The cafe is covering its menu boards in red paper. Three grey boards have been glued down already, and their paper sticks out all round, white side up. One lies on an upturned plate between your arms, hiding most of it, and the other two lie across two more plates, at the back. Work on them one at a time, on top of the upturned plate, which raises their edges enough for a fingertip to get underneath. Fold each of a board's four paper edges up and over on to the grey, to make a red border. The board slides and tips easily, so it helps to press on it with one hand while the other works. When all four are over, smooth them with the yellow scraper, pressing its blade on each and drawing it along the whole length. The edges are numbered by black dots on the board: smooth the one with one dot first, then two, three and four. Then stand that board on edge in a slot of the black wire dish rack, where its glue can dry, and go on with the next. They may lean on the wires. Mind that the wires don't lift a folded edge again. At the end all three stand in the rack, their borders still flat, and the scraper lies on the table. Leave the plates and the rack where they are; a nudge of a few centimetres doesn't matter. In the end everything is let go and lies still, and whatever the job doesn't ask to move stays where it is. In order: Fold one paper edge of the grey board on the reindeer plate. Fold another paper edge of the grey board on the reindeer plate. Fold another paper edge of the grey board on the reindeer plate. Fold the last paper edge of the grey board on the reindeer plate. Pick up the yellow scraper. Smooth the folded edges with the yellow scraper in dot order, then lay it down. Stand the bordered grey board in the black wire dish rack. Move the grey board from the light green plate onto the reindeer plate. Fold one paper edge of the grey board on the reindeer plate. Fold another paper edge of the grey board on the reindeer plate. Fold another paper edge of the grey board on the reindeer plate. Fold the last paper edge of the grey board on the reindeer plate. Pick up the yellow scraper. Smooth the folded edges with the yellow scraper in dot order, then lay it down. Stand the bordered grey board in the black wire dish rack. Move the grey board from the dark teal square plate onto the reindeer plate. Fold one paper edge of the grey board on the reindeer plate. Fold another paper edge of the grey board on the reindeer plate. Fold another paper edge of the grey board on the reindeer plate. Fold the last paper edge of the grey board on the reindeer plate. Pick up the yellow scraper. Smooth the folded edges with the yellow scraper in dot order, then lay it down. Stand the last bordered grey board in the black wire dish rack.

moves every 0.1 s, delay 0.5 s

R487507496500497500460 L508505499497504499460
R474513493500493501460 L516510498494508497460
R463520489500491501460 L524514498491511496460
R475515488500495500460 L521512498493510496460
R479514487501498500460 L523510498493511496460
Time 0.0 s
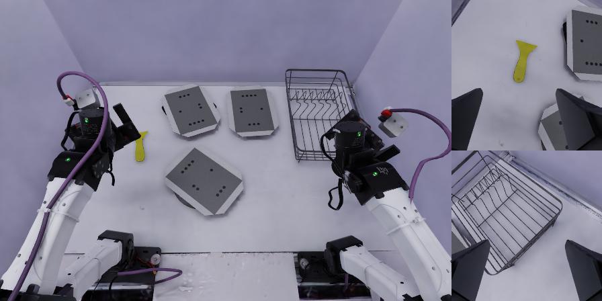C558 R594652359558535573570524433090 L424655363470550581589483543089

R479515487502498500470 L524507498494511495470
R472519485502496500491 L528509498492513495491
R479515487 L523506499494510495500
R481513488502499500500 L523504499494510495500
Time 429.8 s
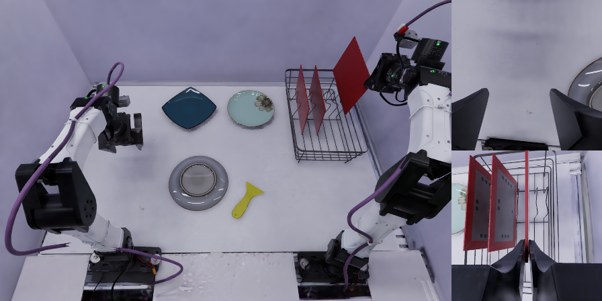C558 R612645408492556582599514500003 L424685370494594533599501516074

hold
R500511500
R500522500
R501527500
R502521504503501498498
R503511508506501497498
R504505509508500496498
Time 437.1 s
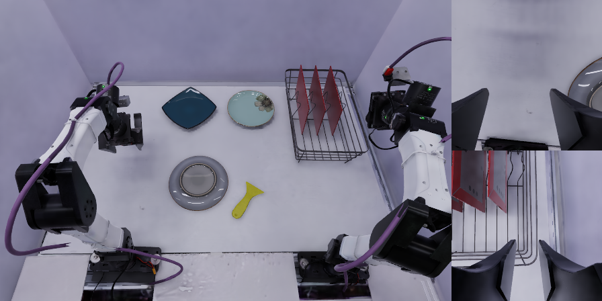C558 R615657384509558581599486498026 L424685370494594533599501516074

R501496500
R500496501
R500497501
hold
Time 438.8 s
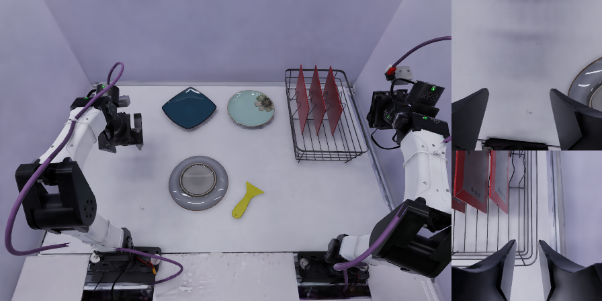C558 R615655384508557582599487500026 L424685370494594533599501516074

done
